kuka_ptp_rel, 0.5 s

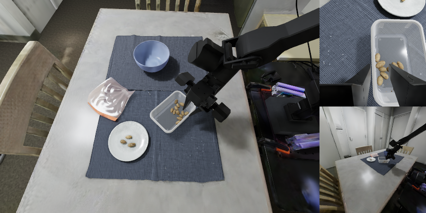R joints -4 101 59 -21 -22 -46, 397 37 80, 43 35 -83, 72 -69 8, 25. Camera 478 250 527, 3 -44 -90, -100 -7 0

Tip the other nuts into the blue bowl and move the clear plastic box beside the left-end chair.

PTP_REL {A1 -0.46, A2 -0.30, A3 -0.39, A4 -0.62, A5 -0.85, A6 -1.13}
GRIP(25.1)
